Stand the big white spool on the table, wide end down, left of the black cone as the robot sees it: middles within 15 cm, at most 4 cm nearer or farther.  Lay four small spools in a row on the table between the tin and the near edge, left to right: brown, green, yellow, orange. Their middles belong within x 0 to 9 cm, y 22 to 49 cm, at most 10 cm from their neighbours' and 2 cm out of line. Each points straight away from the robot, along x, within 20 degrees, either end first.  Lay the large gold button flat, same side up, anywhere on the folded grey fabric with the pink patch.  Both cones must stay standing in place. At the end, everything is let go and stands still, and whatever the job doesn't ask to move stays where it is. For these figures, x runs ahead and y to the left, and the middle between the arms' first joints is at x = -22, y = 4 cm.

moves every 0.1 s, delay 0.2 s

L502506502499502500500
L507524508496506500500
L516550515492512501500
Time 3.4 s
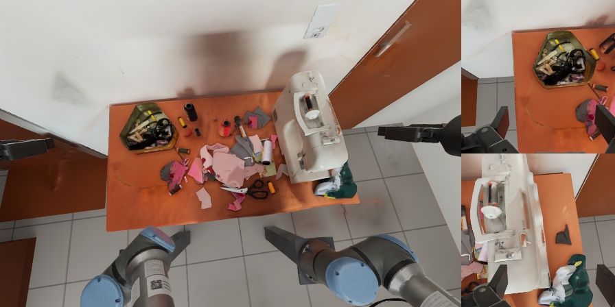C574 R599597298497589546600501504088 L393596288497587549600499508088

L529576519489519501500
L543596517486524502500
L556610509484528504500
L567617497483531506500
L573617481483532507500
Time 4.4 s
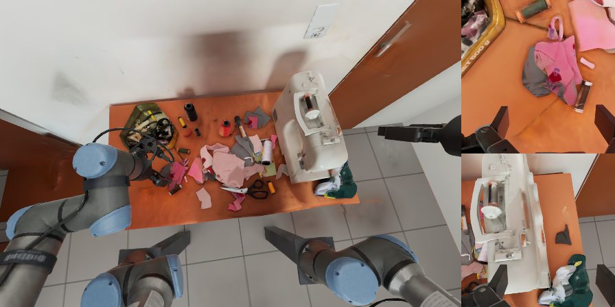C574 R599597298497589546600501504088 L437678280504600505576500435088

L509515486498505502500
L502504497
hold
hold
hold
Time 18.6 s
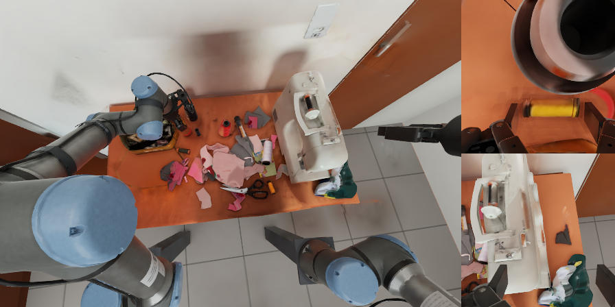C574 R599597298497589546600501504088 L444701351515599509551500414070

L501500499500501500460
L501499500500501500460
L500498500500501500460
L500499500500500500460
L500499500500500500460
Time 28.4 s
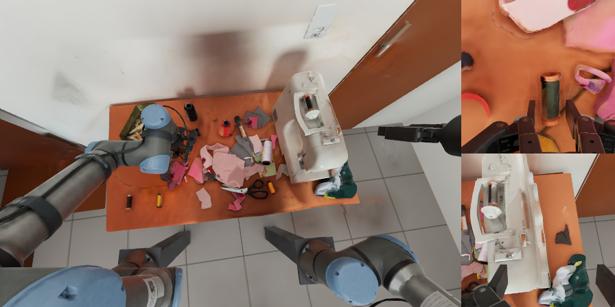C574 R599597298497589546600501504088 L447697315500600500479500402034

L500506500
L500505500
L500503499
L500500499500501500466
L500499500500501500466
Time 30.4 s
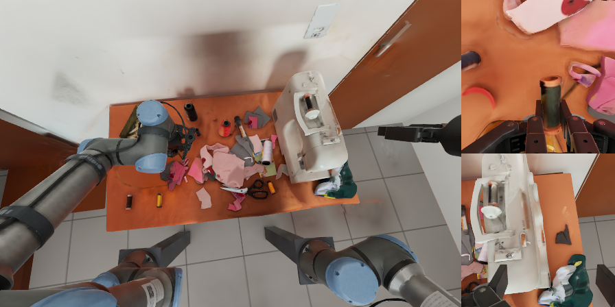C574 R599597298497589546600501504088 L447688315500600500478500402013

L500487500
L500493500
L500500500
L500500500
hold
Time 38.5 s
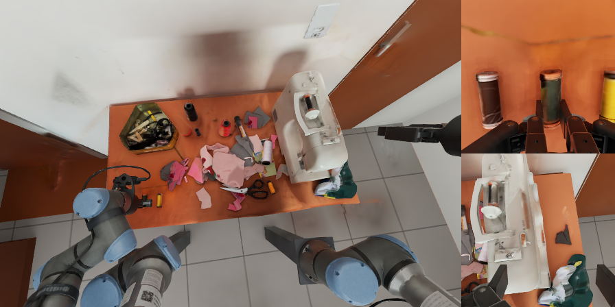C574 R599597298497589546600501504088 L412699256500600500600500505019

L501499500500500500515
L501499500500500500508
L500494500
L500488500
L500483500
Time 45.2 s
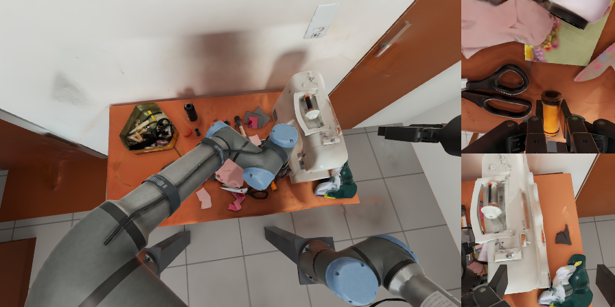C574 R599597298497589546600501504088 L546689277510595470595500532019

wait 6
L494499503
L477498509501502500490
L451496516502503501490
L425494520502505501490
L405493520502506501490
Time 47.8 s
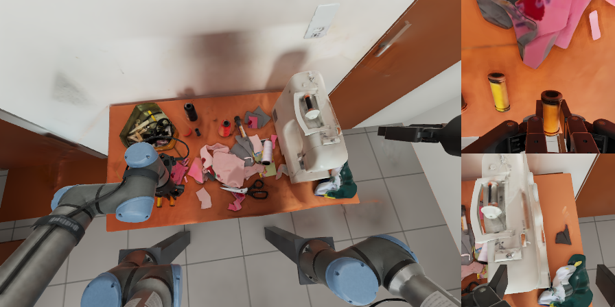C574 R599597298497589546600501504088 L443689262502595470600500505018

L500507500
L500513500
L500517500
L500517500
L500517499
L500513499
L500509499
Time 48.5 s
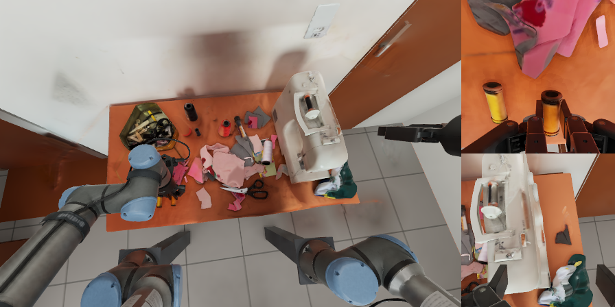C574 R599597298497589546600501504088 L443695262502595470600500505018

L500506500
L500505499
L500502500
L500501499499500500514
L500500500499500500511
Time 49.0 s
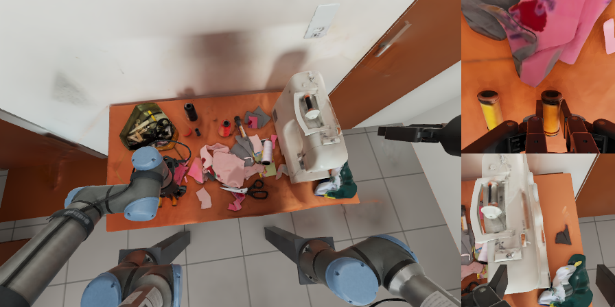C574 R599597298497589546600501504088 L443698262502595470600500505018

L500500500499500500511
hold
L500494500
L500488500
L500483500
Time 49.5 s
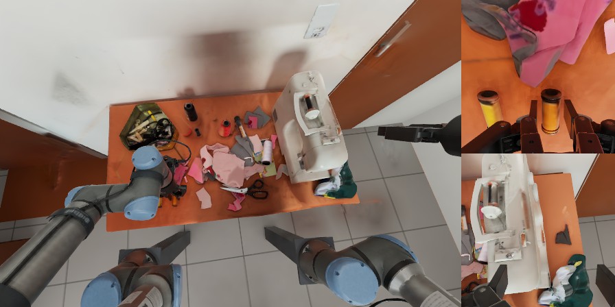C574 R599597298497589546600501504088 L443698262502595469600500505030

L500483500
L500483500
L500486501
L500486501
L500486500
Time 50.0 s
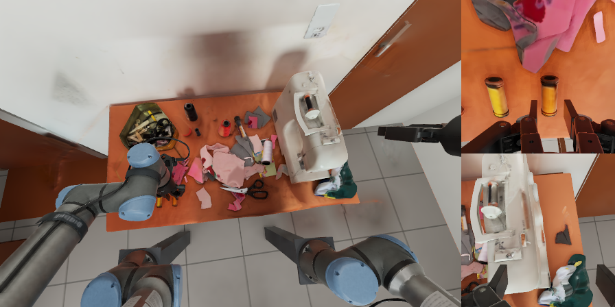C574 R599597298497589546600501504088 L443690262502595469600500505030

L500483500
L500483500
L500483501
L500487501
L500492500
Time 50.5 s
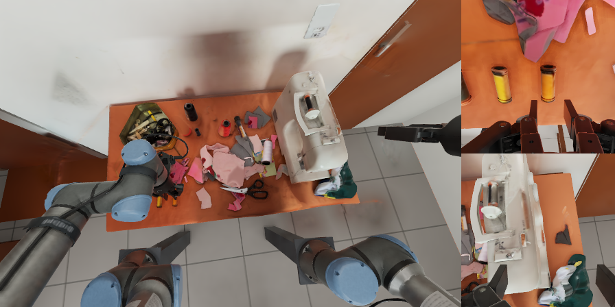C574 R599597298497589546600501504088 L443684262502595469600500505030

L500497500
hold
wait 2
L499499505501499501500
L494498519503494503500
L487497539506488506500
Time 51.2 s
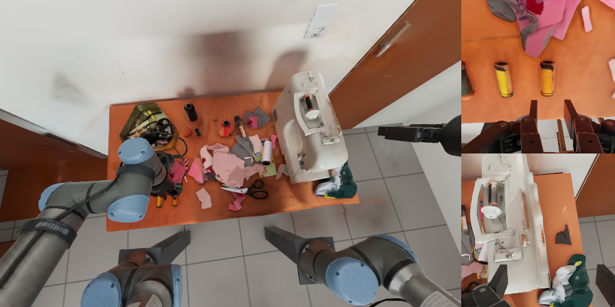C574 R599597298497589546600501504088 L443682262502595469600500505030

L478496560508481509500
L470496576510476511500
L463496587512471513500
L457497594514468513500
L452498597516466513500
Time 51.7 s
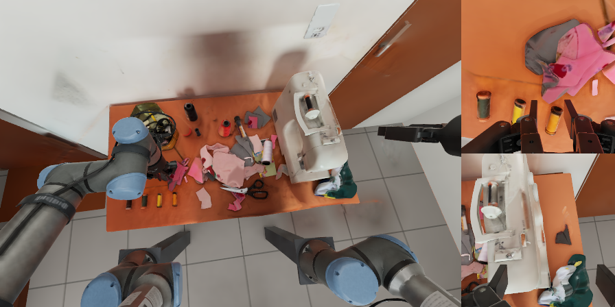C574 R599597298497589546600501504088 L433680289495598481593511536030

L448500597517465512500
L446501592517465511500
L446502585516467509500
L450503573515470507500
L457504560513475505500
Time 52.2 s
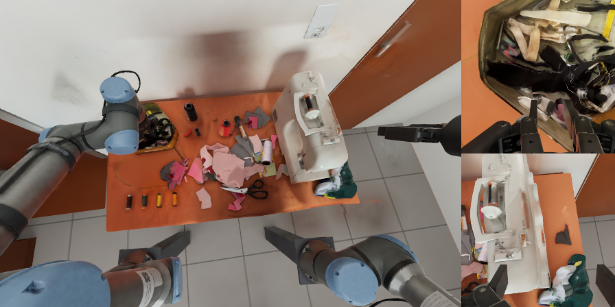C574 R599597298497589546600501504088 L409679332481598501558510581030

L466504544510481504500
L478503527506488503500
L490502511503495501500
L498501503
hold
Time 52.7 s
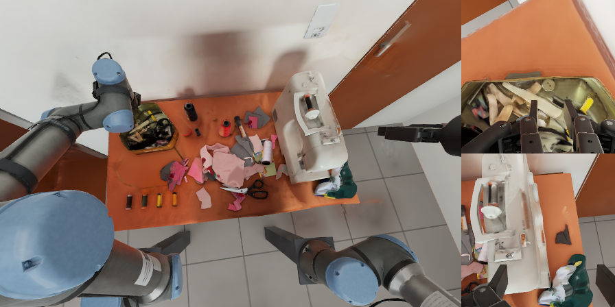C574 R599597298497589546600501504088 L396681350474596509533500594030

hold
hold
L498505501499499497500
L497511501498499494500
L496514501497499493500
L497514501497499493500
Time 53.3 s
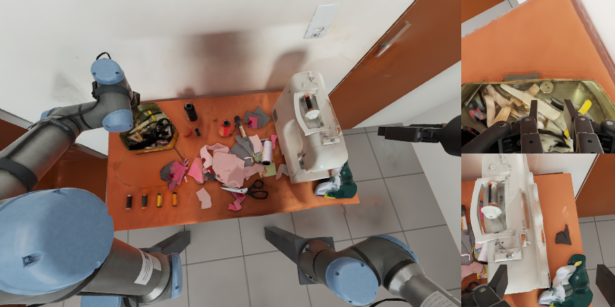C574 R599597298497589546600501504088 L395683351478597508532500595030

L496515502497499492500
L496514502497499493500
L497514501498500496500
L498515500
L498517500
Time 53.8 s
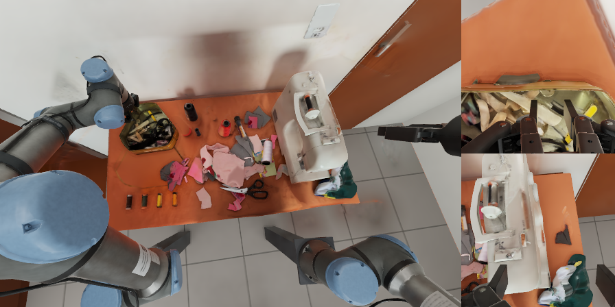C574 R599597298497589546600501504088 L394688352487599504531500595030

L498518500
L498518500
L498518500
L498512500
L499508500
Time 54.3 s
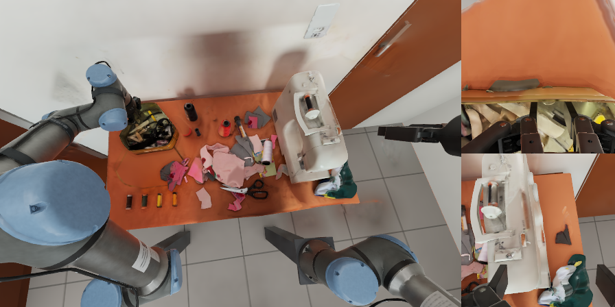C574 R599597298497589546600501504088 L393695352487599504532500595030

L499507499
L499508499
L499508499
L500505500
L500503500
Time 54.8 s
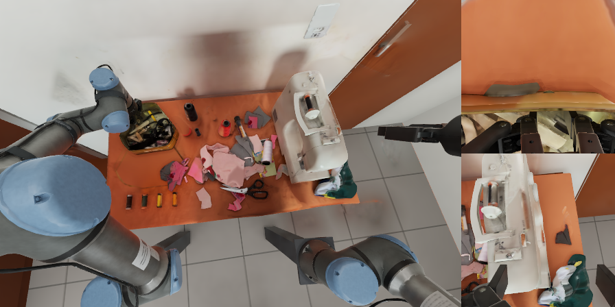C574 R599597298497589546600501504088 L392698352487599504532500595030

L500501499500500500470
L500501499500500500470
L500501499500500500473
L500500500500500500481
L500499500500500500481
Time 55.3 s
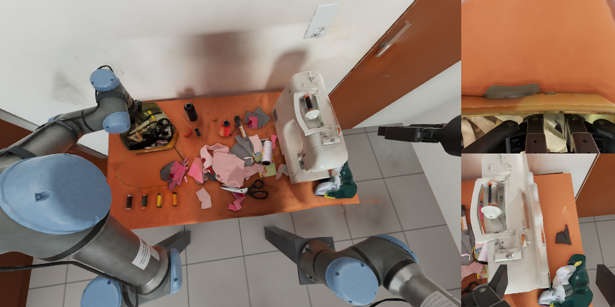C574 R599597298497589546600501504088 L392699352487599504532500595018

L500499500500500500481
L501493499
L502487499
L502482500
L502481501
L502481501
L503482500
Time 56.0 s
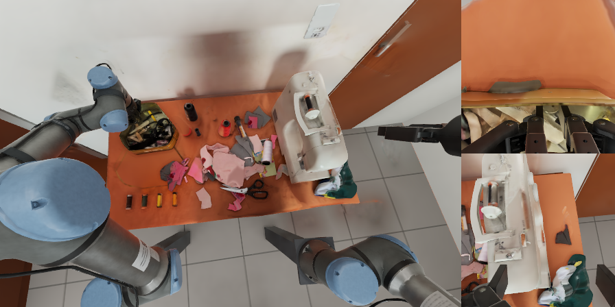C574 R599597298497589546600501504088 L393694351487599503532501595019

L503482500
L503482500
L502481501
L502482501
L502481500
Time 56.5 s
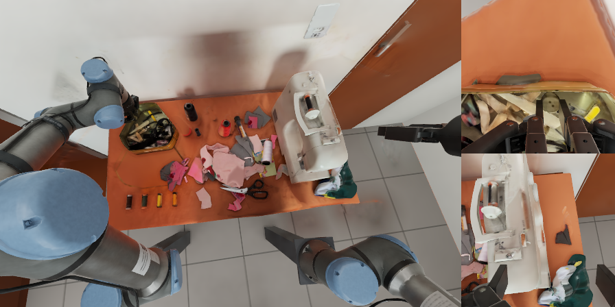C574 R599597298497589546600501504088 L394687351488599504532501595019

L503482500
L502488500
L501494501
L500498501
L500498501
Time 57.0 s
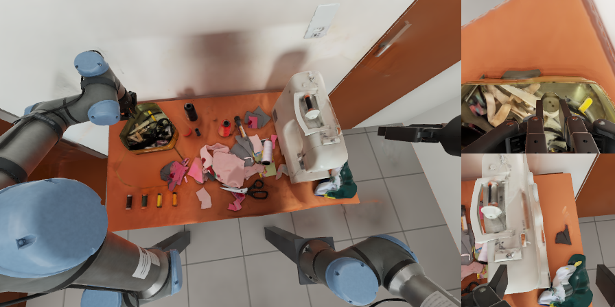C574 R599597298497589546600501504088 L395682351488599504532501595019

L500498501
L500498501
L500498501
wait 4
L526482504500508500490
L584441508500527499490
L637403503500545499490
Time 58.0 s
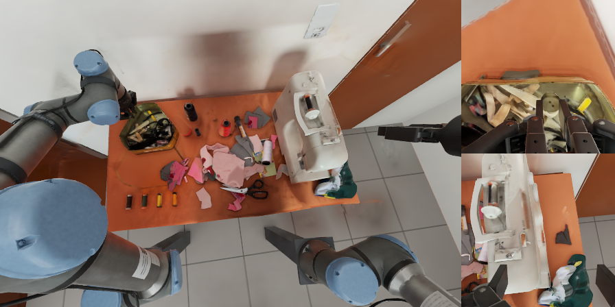C574 R599597298497589546600501504088 L396680351487599504533500594019

L602427498500533499490
L569450491500523500490
L525483494500508500490
L520487496500507500490
hold
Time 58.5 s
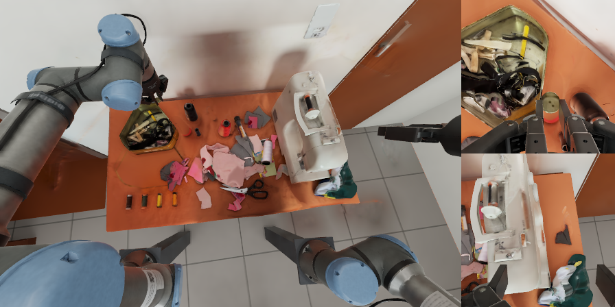C574 R599597298497589546600501504088 L437651351491599509572500569019

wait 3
L517507508500505500490
L563521524500520500490
L627541537500539500490
L602534526500531500490
L627546516500536500490
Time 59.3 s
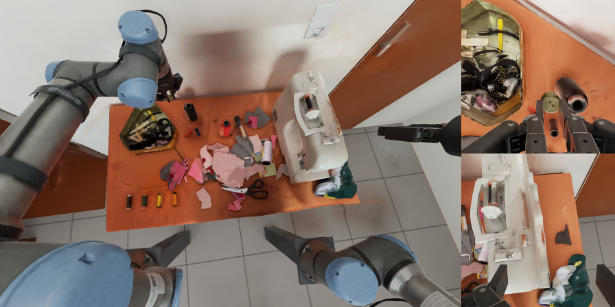C574 R599597298497589546600501504088 L457657358493599511585500552018

L649556502500541500490
L633549500500537500490
L607544487500530500490
L573532486500520500490
L563526487500516500490
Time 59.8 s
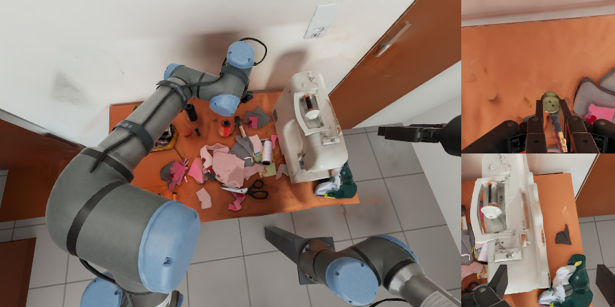C574 R599597298497589546600501504088 L510677361500599513600500502018

L515507496500504500490
hold
hold
hold
hold
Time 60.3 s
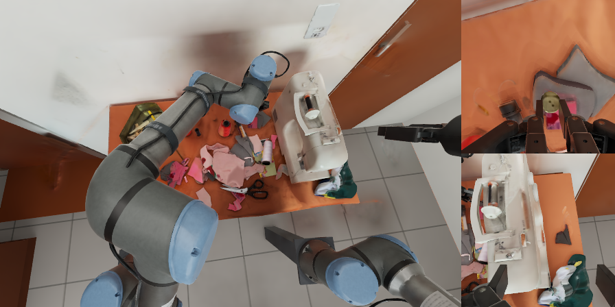C574 R599597298497589546600501504088 L526683358502599513599500488018

L500506500
L500512500
L500517500
L500517500
L500516500
L500512500
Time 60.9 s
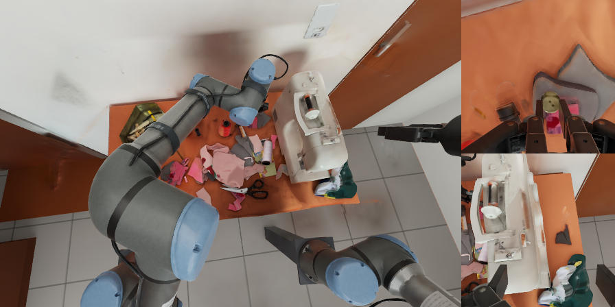C574 R599597298497589546600501504088 L526688358502599513599500488018

L500510499
L500508499
L500506499
L500503500
L500502500500500500514
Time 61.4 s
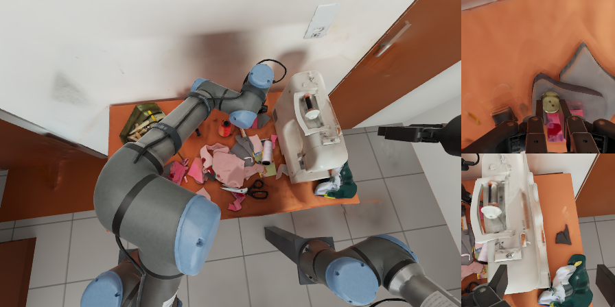C574 R599597298497589546600501504088 L526692358502599513599500488018

L500501500500500500510
L500500500500500500510
hold
L500494500
L500488500
